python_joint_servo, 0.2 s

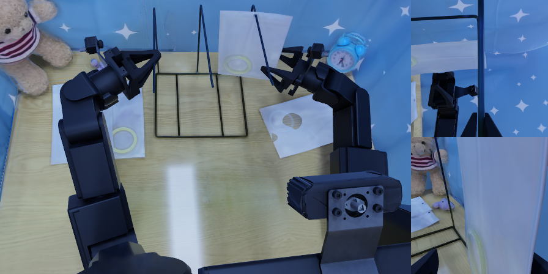R joints -24 9 -10 -72 -22 68 20, 523 -119 172, 54 84 -1, 84 -54 0, 63. L joints 18 -11 11 106 99 31 -66, 465 168 276, 53 -85 5, -9 0 100, 5. Camera 45 158 810, 40 -13 -91, -11 -99 9
right.servo_j([-0.427, 0.152, -0.170, -1.248, -0.377, 1.186, 0.346])
right.gripper.move(0.063)
left.servo_j([0.316, -0.190, 0.194, 1.854, 1.735, 0.538, -1.159])
left.gripper.move(0.005)

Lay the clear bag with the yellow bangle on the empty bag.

right.servo_j([-0.432, 0.140, -0.164, -1.248, -0.381, 1.181, 0.351])
right.gripper.move(0.060)
left.servo_j([0.311, -0.191, 0.192, 1.850, 1.733, 0.546, -1.159])
left.gripper.move(0.000)
